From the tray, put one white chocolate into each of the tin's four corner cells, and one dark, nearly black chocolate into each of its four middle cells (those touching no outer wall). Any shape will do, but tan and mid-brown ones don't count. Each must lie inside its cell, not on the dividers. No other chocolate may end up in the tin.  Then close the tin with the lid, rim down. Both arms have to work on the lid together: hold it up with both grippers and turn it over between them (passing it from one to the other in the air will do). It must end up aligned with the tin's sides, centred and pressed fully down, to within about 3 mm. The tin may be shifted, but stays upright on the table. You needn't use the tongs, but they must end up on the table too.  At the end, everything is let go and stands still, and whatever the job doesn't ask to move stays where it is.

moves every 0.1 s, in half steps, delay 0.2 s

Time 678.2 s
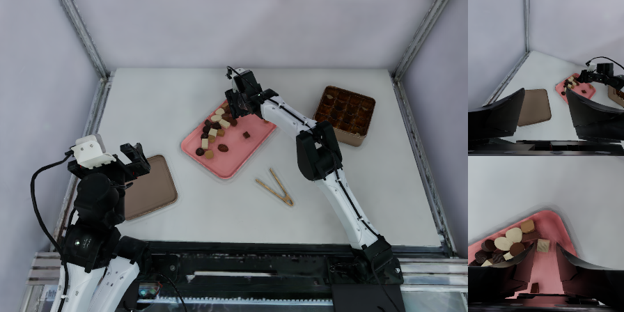C559 R500733438469570565590500543042 L427662353481507598596479520090

R501498496
R500498493
R500498493
R502498494496500499466
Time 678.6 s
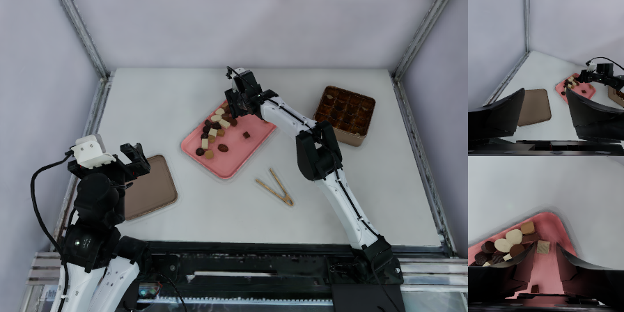C559 R500733439469569566590500543042 L427662353481507598596479520090

R500498493496500499466
R500498493496498499475
R500498493496500499482
R499498494496500499482
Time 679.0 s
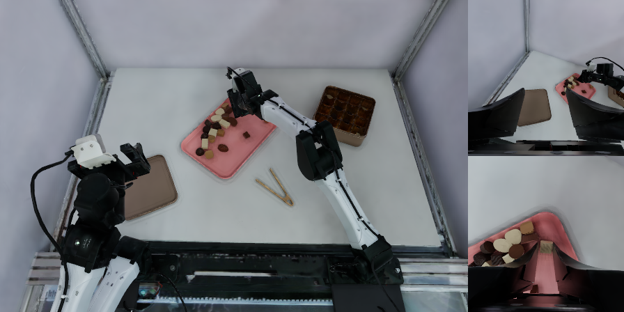C559 R500733439470569566591499542026 L427662353481507598596479520090

R499498494496500499482
hold
R496498502
R495472506
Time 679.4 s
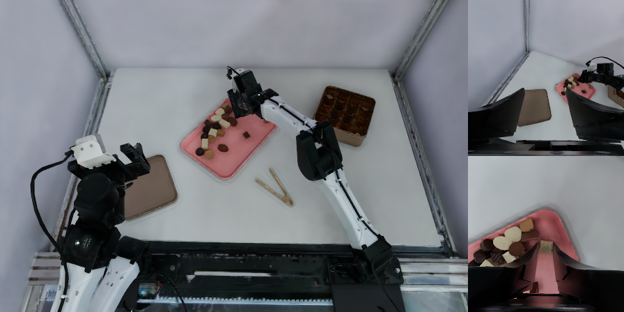C559 R501733438470571564591499542026 L427662353481507598596479520090

R494446508
R494416508506500505490
R493398512510500507490
R508404503506496505490
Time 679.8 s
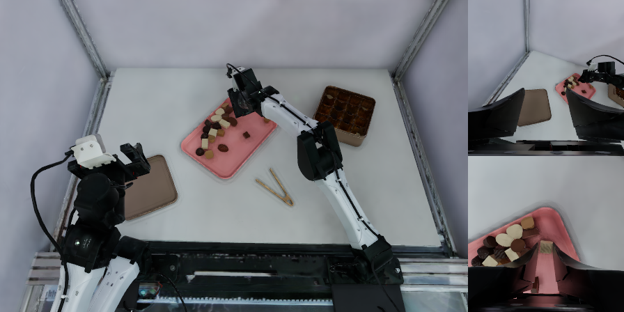C559 R501729437471572563590500543026 L427662353481507598596479520090

R523398500503492502490
R546398495504486501490
R563386493509482502490
R608394489507472500490
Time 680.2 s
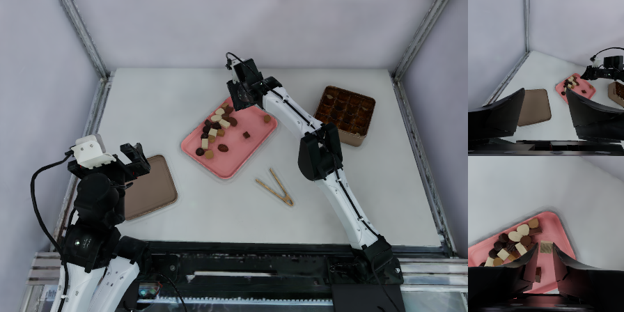C559 R500720436469573561589501545026 L427662353481507598596479520090

R637400491507464498490
R653422490505454494490
R658450484502448491490
R655476467495442486490
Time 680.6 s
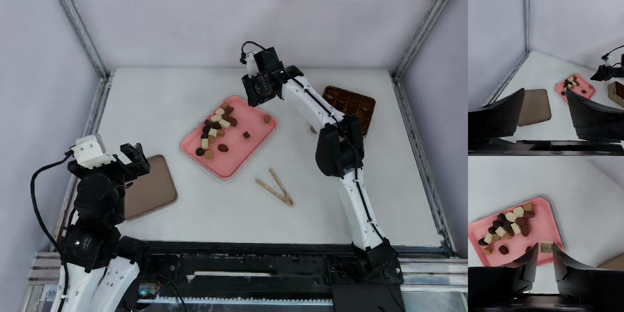C559 R516709431463576554584502554026 L427662353481507598596479520090

R651490453489438484490
R647490451489436484490
R647484448491436486490
R635488454494440488490
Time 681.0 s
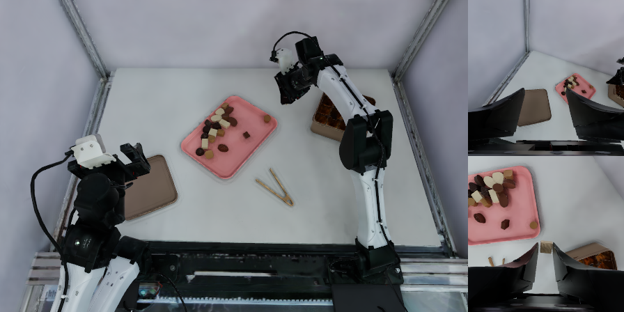C559 R542708428459582540571502570026 L427662353481507598596479520090

R624512456494446491490
R593540460493456492490
R567554468494464495490
R533548480496472499490
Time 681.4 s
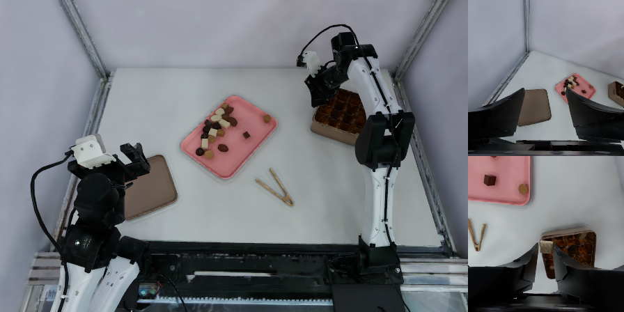C559 R564705422457586528554500584026 L427662353481507598596479520090

R513532490497482500490
R501520498499486504490
R498518499499492504490
R499518502499494504490
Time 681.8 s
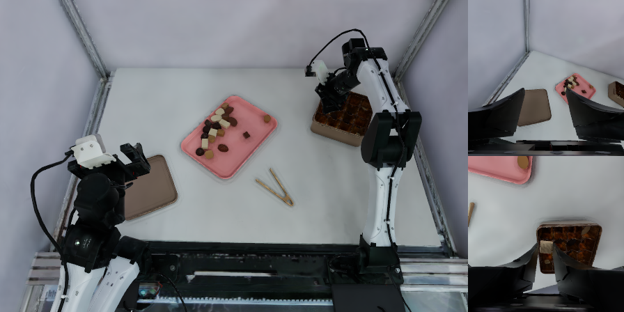C559 R571708419457588521545501589026 L427662353481507598596479520090

R498518503499494504490
R498518503499496504490
R500516503
R503508502
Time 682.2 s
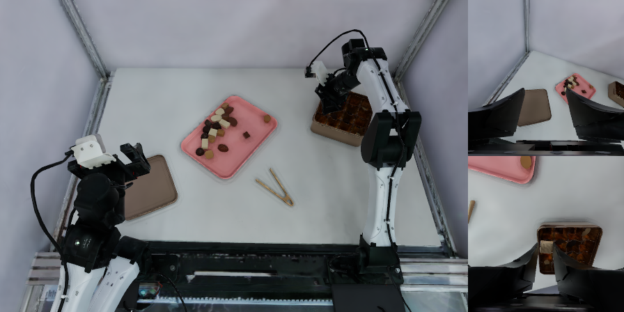C559 R570709418456588520542501591026 L427662353481507598596479520090

R505502504
R505500504
R505500504
hold
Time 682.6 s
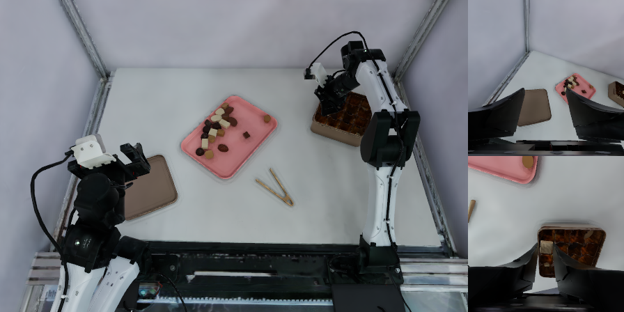C559 R570711418454587518541502591026 L427662353481507598596479520090

hold
hold
hold
hold
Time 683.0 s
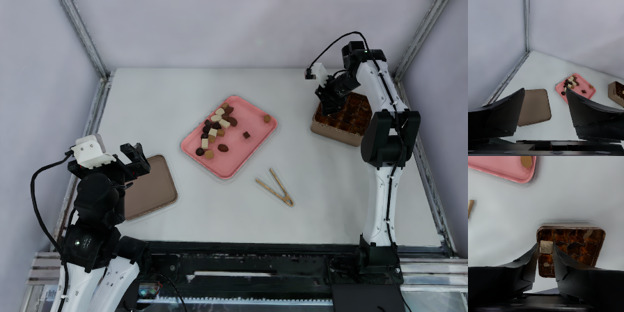C559 R570711419454587519542502591026 L427662353481507598596479520090

R502508501
R505518504
R505532504
R505540504
R502542504
R502538507
R500526510
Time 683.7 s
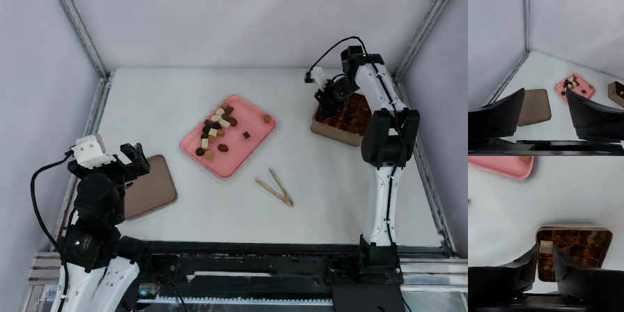C559 R571716418455587517542504591026 L427662353481507598596479520090

R502520511
R500508510
R501500508
R500496507504500498514
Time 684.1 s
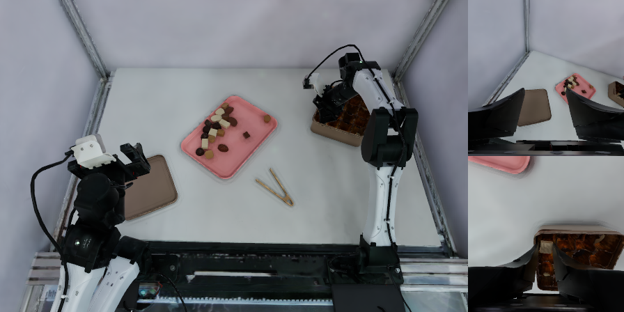C559 R571722418455587517542504591026 L427662353481507598596479520090

R499496504503500500506
R500496503501500498505
R499496502
R499496502
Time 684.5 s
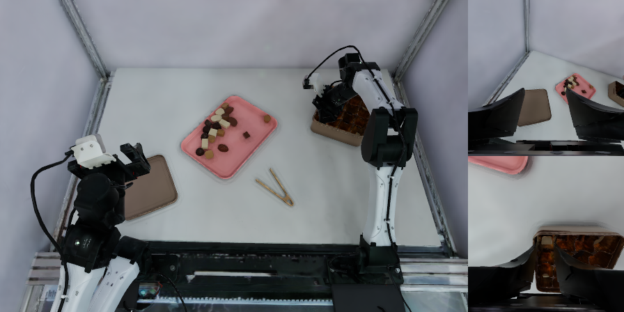C559 R571722419455587519542503591032 L427662353481507598596479520090

R502496501
R500474503506500499500 L494512501493500500500
R499454504511500498500 L486524502484500498500
R501424506518500499500 L478542503472500497493
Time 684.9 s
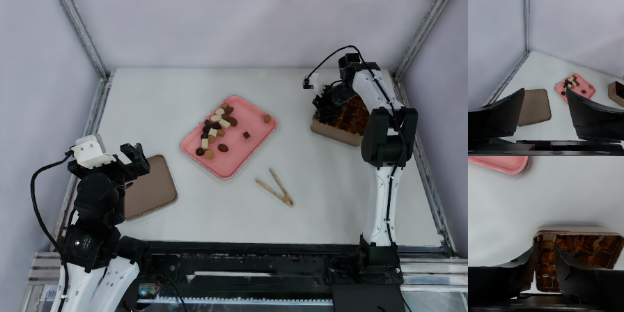C559 R571722419455587519542503591032 L427662353481507598596479520090

R501396508524500498500 L476556505464502495493
R512374507530520500500 L482568504453510492488
R525368507530540503500 L485574504448514489492
R541394499524564505509 L475590503437514487486
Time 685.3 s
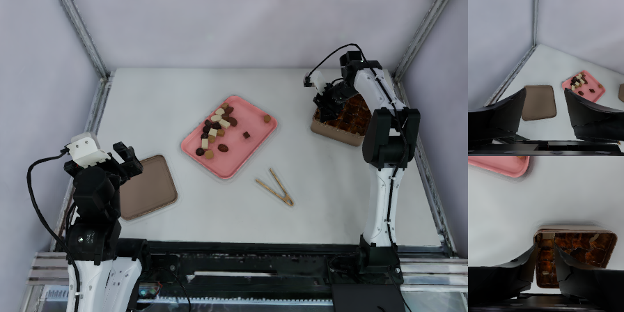C559 R571717419455586522542499591032 L421668354475519595594481529083

R558420503517584508509 L472602504431516485490
R568448506511596508513 L468608503428516486485
R571460509510602510507 L467604500430516487491
R570460510510604510510 L467592497436514489487
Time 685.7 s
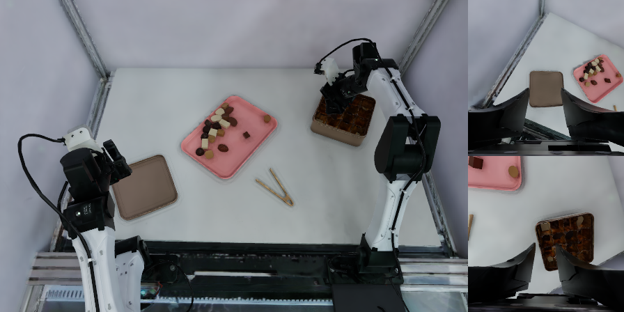C559 R575704417460583540564493577041 L413683355476550583592485536067

R571452509513606510506 L463580499439512491492
R570446510516604509505 L458574499443510492495
R571446509516602509500 L457572497445508493500
R565450507514588508508 L456578495451504495500
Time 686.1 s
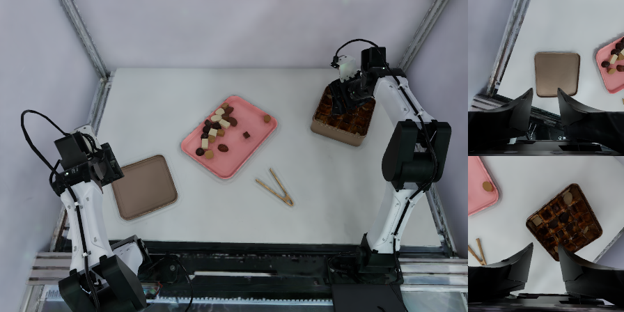C559 R583703416478582552591498542051 L407701356484580558592491538053

R558456506514576505508 L458586493454502498500
R542464504513554502506 L469580491469502501488
R530468503511536498500 L474564498484502505488
R522468504511522498500 L480532503498502506491
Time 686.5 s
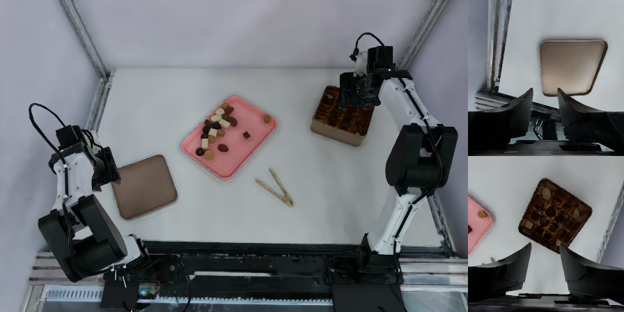C559 R589700416495581558600502506059 L402716355491594534593496537051

R520466507511516496500 L488520499
R517468508511512496500 L493514492
R517466508512510494500 L496510489
R515468506511508496500 L498512486
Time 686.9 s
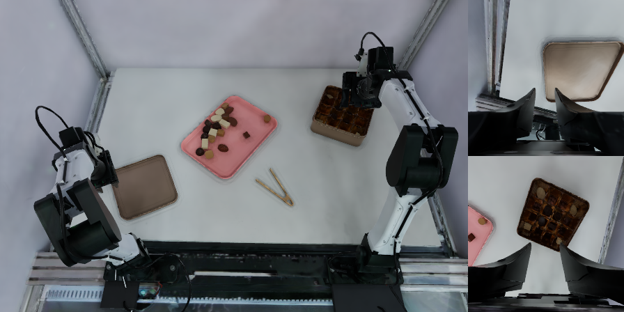C559 R591700415500581558600503497059 L399720357489594532593499536041

R511474506510506497500 L499512484493500500500
R508488503504504498500 L501512486493500500500
L503508490
R500510500 L503504492
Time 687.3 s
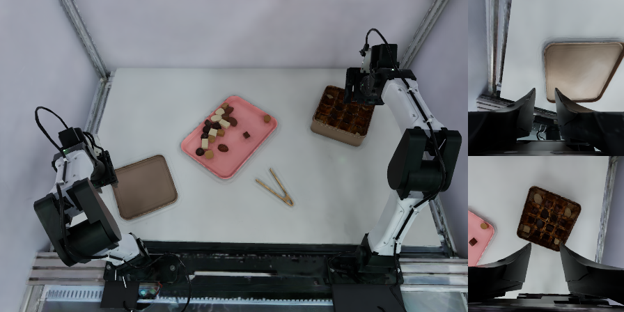C559 R593696416504578563600501493059 L399721357488594532593499536041

R497510500 L502502494
R497510500 L502500497
R497510500 L502500497
R497510500 L502500497
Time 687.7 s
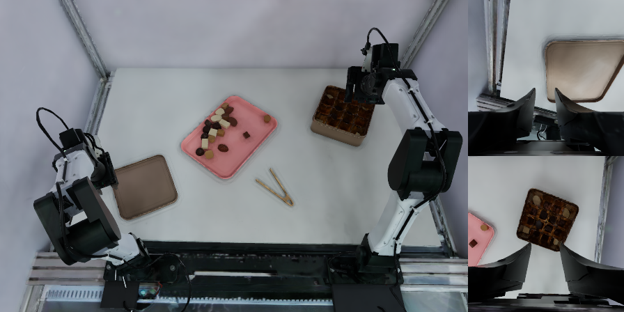C559 R593695416505577563600501492059 L399722356488594531593500536041

R497510500 L502500497
R497510500
R497508500
R497508500
R497504500
hold
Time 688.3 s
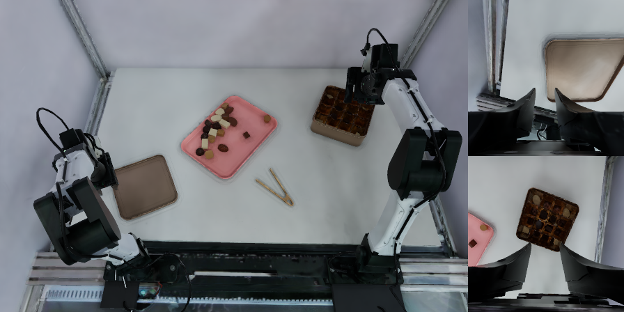C559 R593696416504578563600501492059 L399722356488595530593500536041

R498496499
R497496500
hold
hold
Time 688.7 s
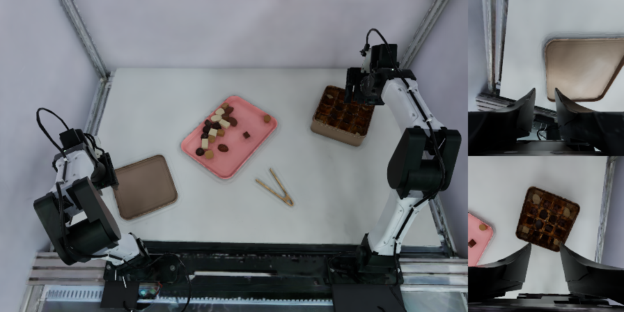C559 R593696416504578562600501492059 L399722355489595530593500536041

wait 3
L500514503
L502528501
L502544501
L502552504
L497548510506498502489
L494542518508498503489
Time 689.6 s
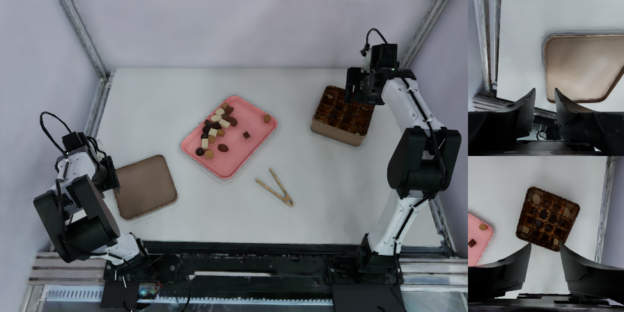C559 R593696416504578562600501492059 L400726354490596527593500536041

L493532520509498504492
L493526520509498504500
L492516517509498504500
L494508515508498503500
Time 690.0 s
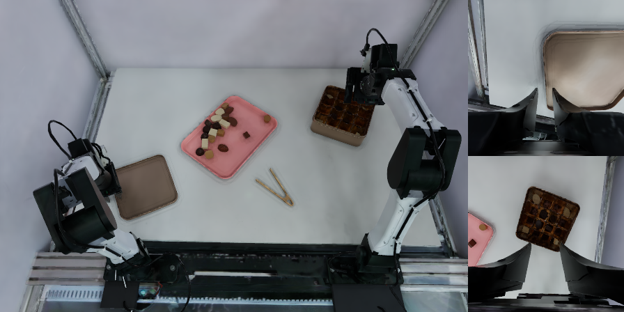C559 R593696416504578562600501492059 L400733354490596527593499536030

L495502514506500502500
L496502512506500502500
L496502512506498502500
L496502512506498502500
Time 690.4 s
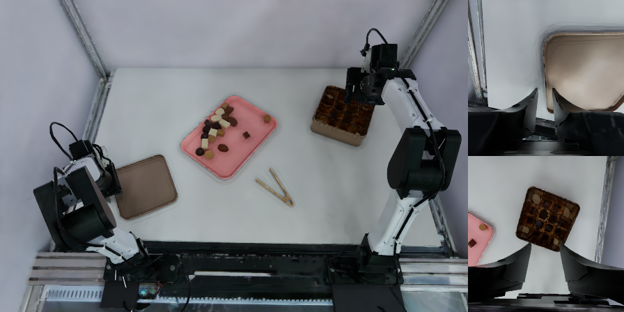C559 R593696416504578562600501492059 L400734354489595528593500536030

L497502510
L498504506
L500504503
L503504500
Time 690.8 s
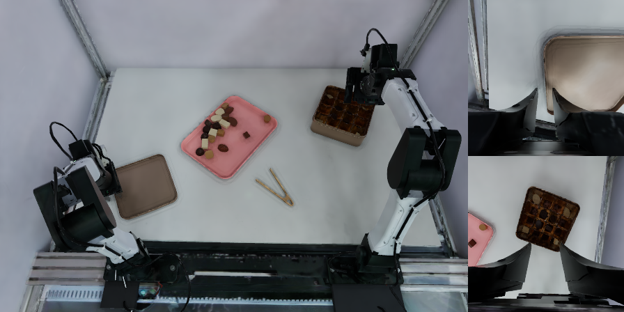C559 R593696416504578562600501492059 L399734355488595530593500536030

L502504497
L504504495
L504504495
L504504495498500499470
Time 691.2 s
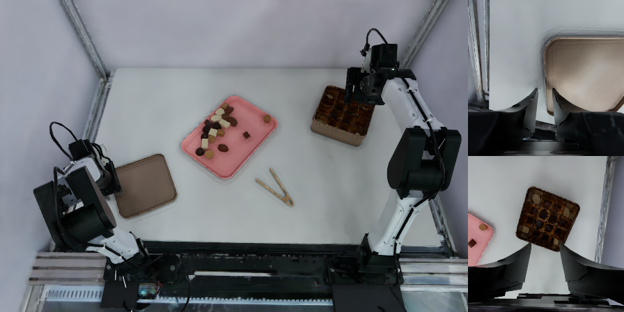C559 R593696416504578562600501492059 L399734356488594531593500537030

L504504495498500499470
L500504493497500500481
L503504492
L504504491
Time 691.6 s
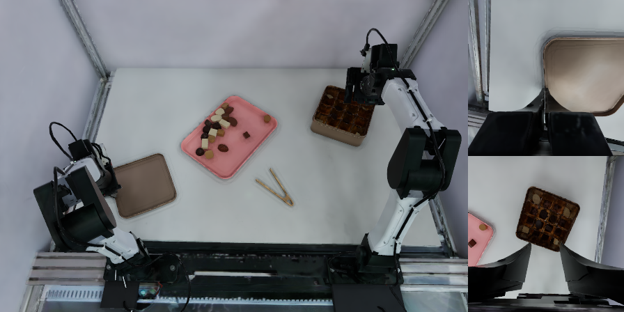C559 R593696416504578562600501492059 L399734357488594532593499537001

L504504491
L502504491
L502504491
L502504491
L504504491
L504504491
L502504491
L502504491
L502504491
L504504491
L503486492
L502466491
L502442491
L503416492
L509392504506504499499
L514376518514506501499
L539378527527512498499
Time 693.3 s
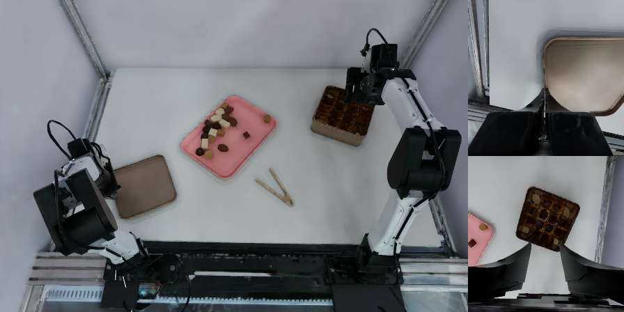C559 R593696416504578562600501492059 L400730355489595529593499537002

L568386536536520495499
R477476480506488502500 L592396547548526489499
R452450461512478504500 L603402556557530488499
R424420435517466508500 L609410558561530486499
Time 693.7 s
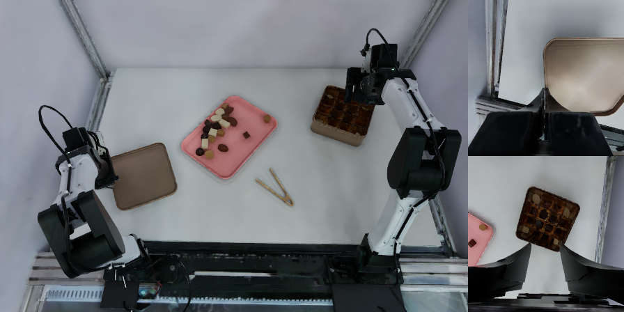C559 R593696416504578562600501492059 L404716358489591541595497532002

R400388424524456508500 L613420560564532485499
R386376419527450511500 L612416565566532485499
R384388412522448511500 L607408571571530486499
R387410407516448512500 L606400575575530487499
